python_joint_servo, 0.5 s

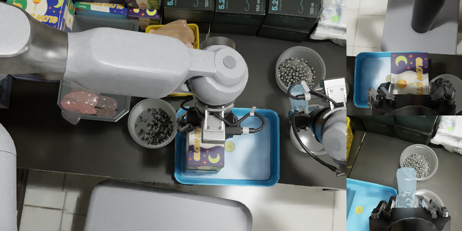R joints 17 23 -83 113 107 -33 33, 422 -244 142, 31 11 -94, 34 -94 0, 38. L joints -22 -75 78 -94 -2 -4 70, 326 -46 168, -20 -3 -98, -14 99 0, 84. Camera 157 -4 1268, 18 3 -98, 17 -98 0
right.servo_j([0.295, 0.403, -1.442, 1.965, 1.865, -0.581, 0.581])
right.gripper.move(0.038)
left.servo_j([-0.393, -1.315, 1.357, -1.645, -0.038, -0.075, 1.228])
left.gripper.move(0.084)

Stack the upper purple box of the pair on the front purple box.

right.gripper.move(0.000)
left.servo_j([-0.416, -1.306, 1.340, -1.667, -0.061, -0.069, 1.249])
left.gripper.move(0.088)
